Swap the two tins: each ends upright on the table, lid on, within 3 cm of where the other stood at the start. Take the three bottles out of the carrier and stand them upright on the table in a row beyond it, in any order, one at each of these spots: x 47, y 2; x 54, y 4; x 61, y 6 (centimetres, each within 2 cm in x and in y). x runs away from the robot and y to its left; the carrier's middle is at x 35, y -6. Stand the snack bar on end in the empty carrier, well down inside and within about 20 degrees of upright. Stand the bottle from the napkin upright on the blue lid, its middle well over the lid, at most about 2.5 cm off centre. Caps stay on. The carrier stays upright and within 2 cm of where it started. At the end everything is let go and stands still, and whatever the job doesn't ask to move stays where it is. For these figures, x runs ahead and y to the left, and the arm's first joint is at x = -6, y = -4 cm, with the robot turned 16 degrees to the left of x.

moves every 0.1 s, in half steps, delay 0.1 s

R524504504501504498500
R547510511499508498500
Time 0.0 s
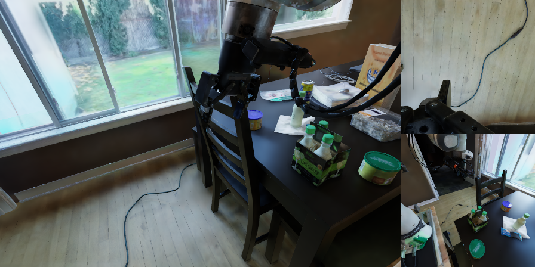C533 R511560346474596496419476446089e603452268

R574514516499514496500
R594512519499516496500
R603510519502518494500
R605506516502518494500
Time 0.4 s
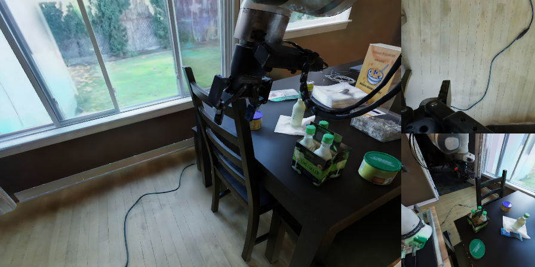C533 R521563350476597496415476453089e605452267

R604506514502518494500
R605506512502518494500
R605508512502518494500
R603508511500518494500
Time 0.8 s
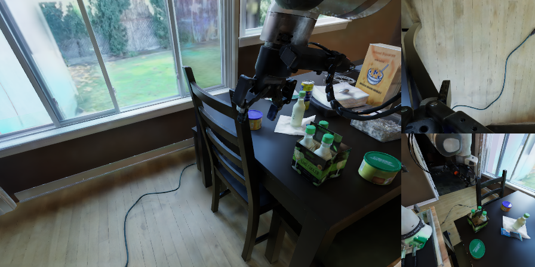C533 R533565352477597497411478459089e608452264

R603508511500518494500
R603508511500518494500
R601508509500518494500
R601508509500518494500
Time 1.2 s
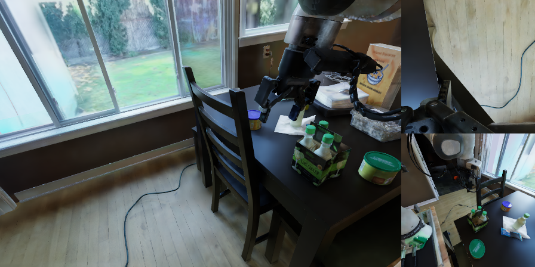C533 R549568356480598499407481468089e610452261

R601508509500518494500
R601508509500518494500
R601508511500518494500
R599508510498516493500
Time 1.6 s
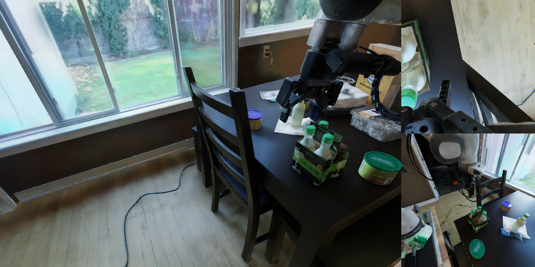C533 R563571358482598500404483477089e611453259

R599508510498516493500
R599508510498516493500
R599510510498516493500
R599510510498516493500
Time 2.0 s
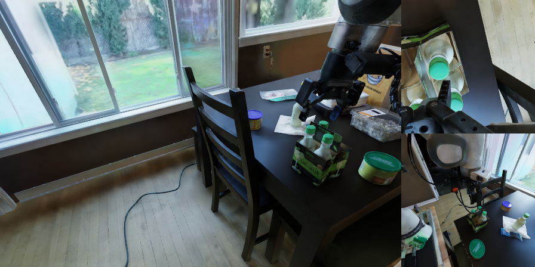C533 R577573361485599501402486486089e611453258

R598512512498516493500
R598514514498516493500
R597518516498516493500
R597522518498514493500
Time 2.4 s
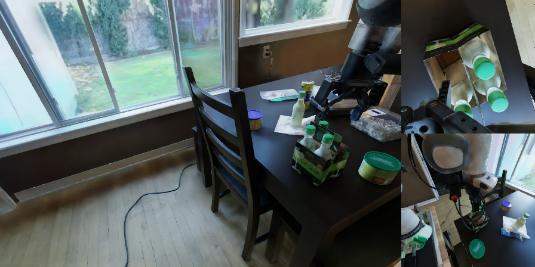C533 R590575363488599501401488495089e611453258

R598524520500514494500
R597526524500514492500
R598528527500514492500
R596530528500514492500
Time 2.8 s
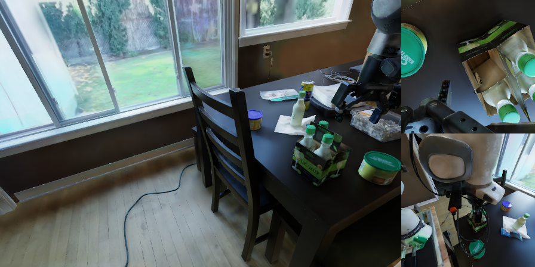C533 R604579364491600501401491504089e611452262

R596532530498514493500
R596534530498514493500
R596540530498512493500
R596544530498512491500
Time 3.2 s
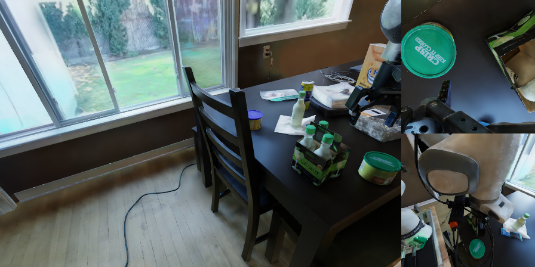C533 R616583367493600501401493514089e610452269

R592552529498512491500
R588556528498512491500
R565544522498508493500
R555546519498508493500
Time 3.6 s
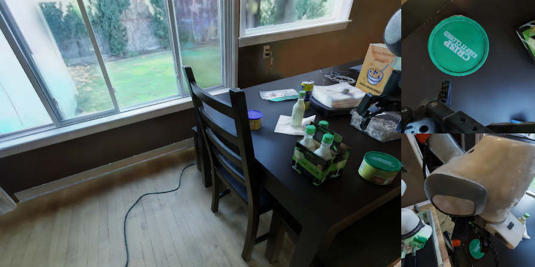C533 R627591369496600501402496521089e610452278

R545544518499506496500
R541542517499508496500
R533534515499506496500
R525530515501506498500
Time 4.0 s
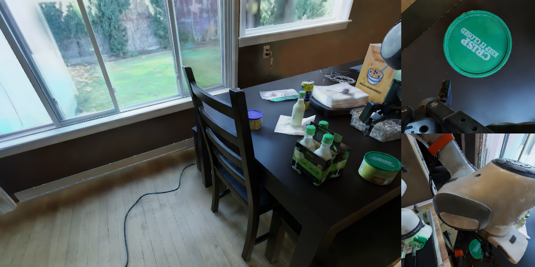C533 R632597370499600500403499524089e610453286

R519526515501506498500
R515524514501506498500
R515522512
R513520512501506498500
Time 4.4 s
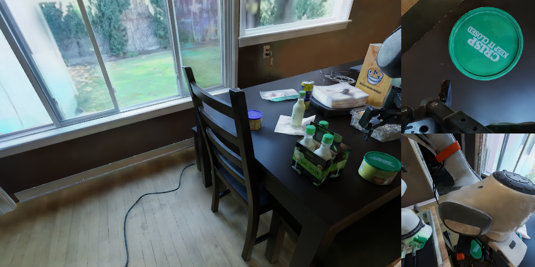C533 R633601370500600499403500526089e610454290

R511520511502506501500
R511520511502508501500
R511516511502506501500
R510510511
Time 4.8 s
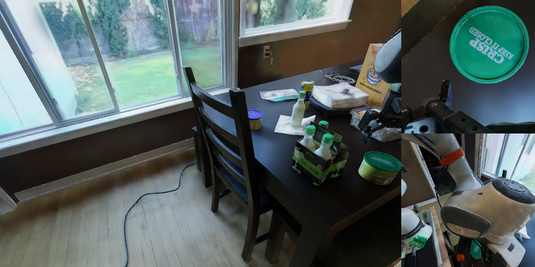C533 R634603371500600499404500528089e610455293

R510504511
R507500512
R507498512
R506498510
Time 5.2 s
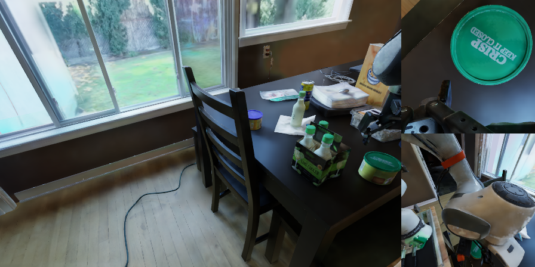C533 R634604371500600499404500529089e610455295

R506498508
R505500505
R504500501
hold
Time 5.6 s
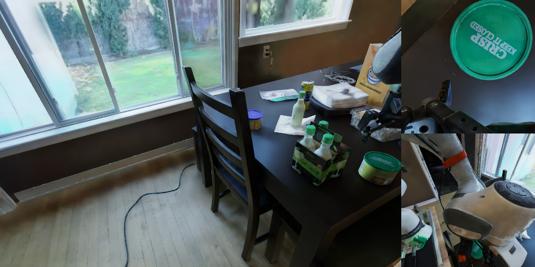C533 R635604372500600500404500530089e610455295

hold
hold
hold
hold
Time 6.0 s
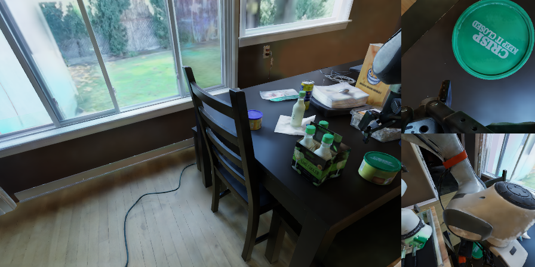C533 R635604372500600500404500529089e610456296

R498520499
R498538499
R497556497
R496568493
R492562477
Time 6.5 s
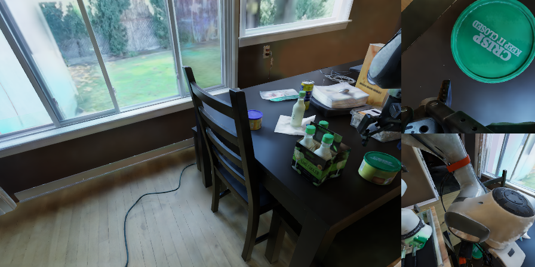C533 R635610372499600501404499530089e609457300

R487550463
R484532452
R482518445
R482506452
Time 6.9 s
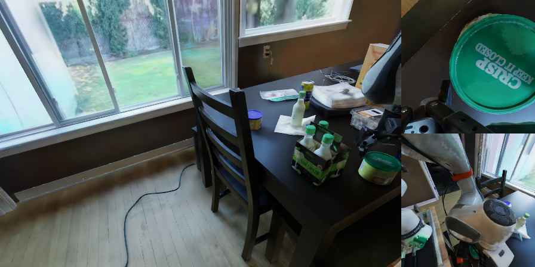C533 R634617367500600499404500529089e609459305

R484498460
R484492473
R486488484
R489486489502500501481
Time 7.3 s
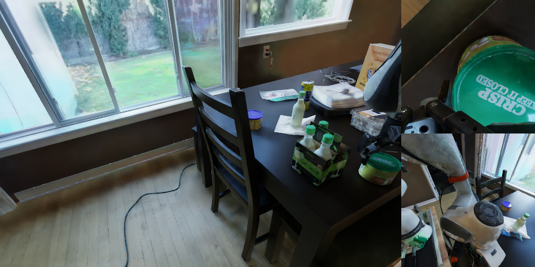C533 R633618363500600499404501529089e609459305

R490486491502500501481
R489488493502500501485
R491490494502500501488
R492490498502500501488
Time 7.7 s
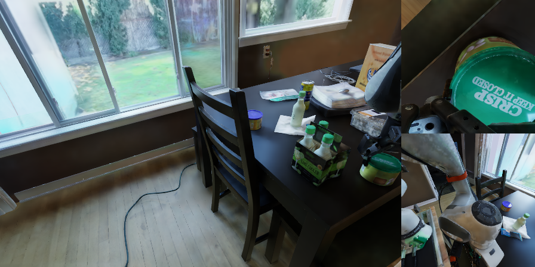C533 R633618362500600499404500529083e609458303

R494492500502500501488
R495494503
hold
hold
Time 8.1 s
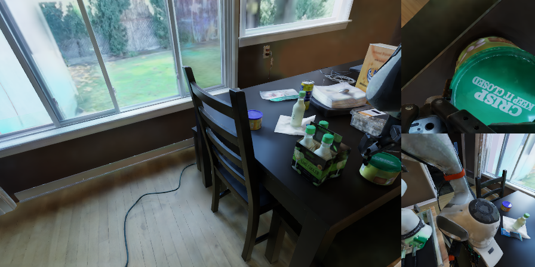C533 R632616362500600500404500529083e609458302

hold
R500488500
R502472501
R502456501
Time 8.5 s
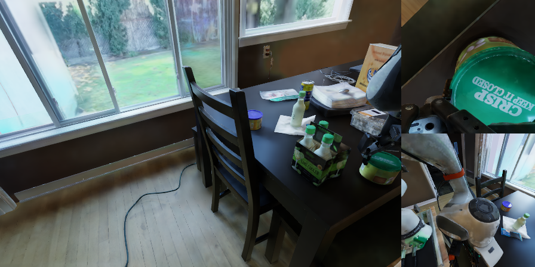C533 R632616362501600501404500529083e609457300

R501444496
R498454493
R496468491
R496484491
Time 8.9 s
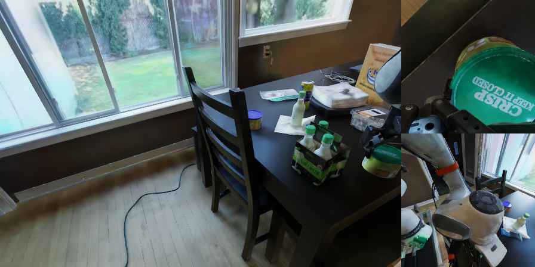C533 R633610363501600501404500529083e610455295

R496496491
R498500491
R500500494
hold
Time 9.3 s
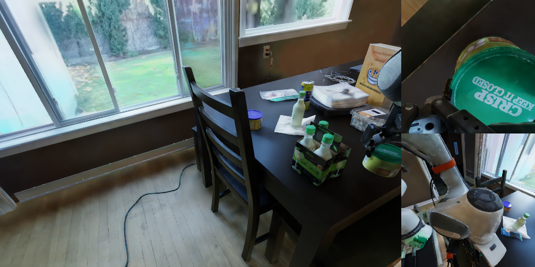C533 R632609362500600501404500529082e610455292

hold
R501498502
R501498504
R501498504
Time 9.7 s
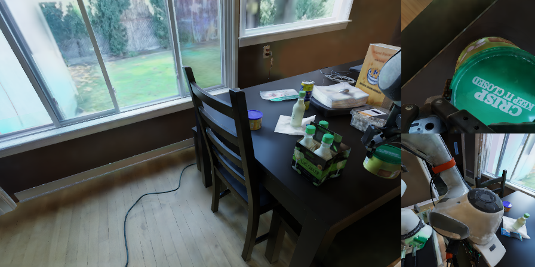C533 R632609361500600500404500529082e610455292

R501498504
hold
hold
hold
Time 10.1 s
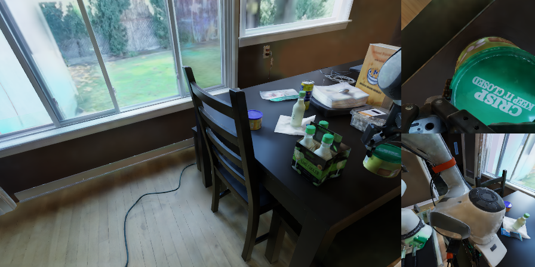C533 R632609362500600500404500529082e610455292

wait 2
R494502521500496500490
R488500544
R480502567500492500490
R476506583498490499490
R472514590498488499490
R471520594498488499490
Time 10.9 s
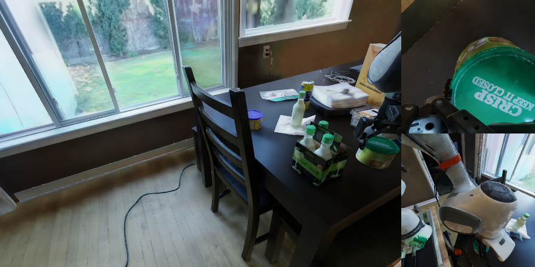C533 R629606372500600501403500525082e608456296

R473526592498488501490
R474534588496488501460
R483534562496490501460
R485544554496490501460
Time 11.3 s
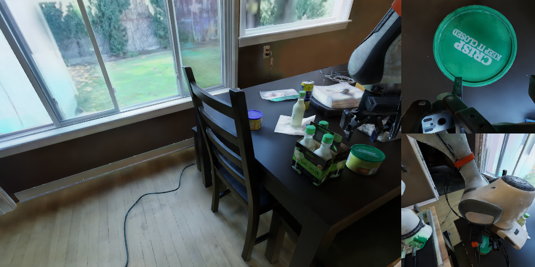C533 R625606383501600501402501522063e606458302

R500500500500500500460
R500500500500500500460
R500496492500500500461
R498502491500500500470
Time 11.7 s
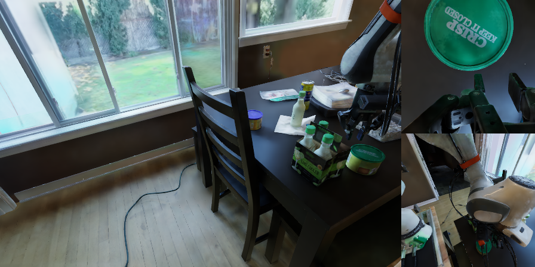C533 R625606388502600502402501521021e605459305

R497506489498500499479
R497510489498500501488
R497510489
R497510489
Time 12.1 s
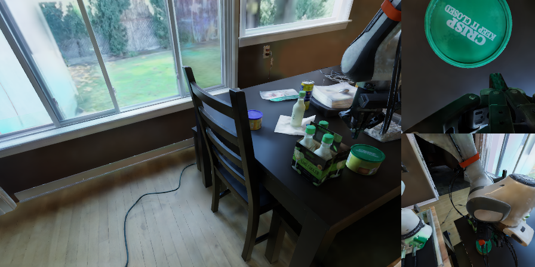C533 R625605388502600501402501521000e605459305

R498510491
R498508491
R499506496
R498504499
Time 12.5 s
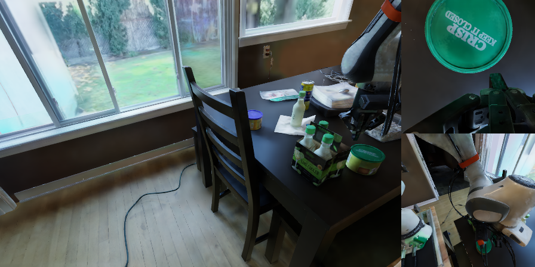C533 R625606386502600500402501521000e605459305

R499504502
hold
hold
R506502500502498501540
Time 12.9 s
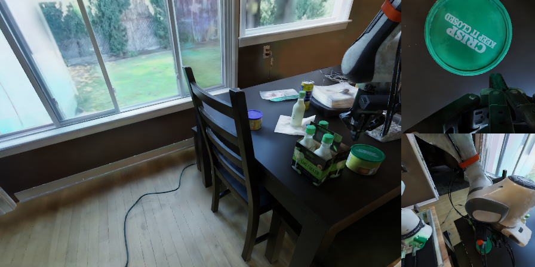C533 R625606386501600500402501521000e605459305

R512500495500498500540
R519500493500500500540
R523498490500500500540
R526498488502500501540
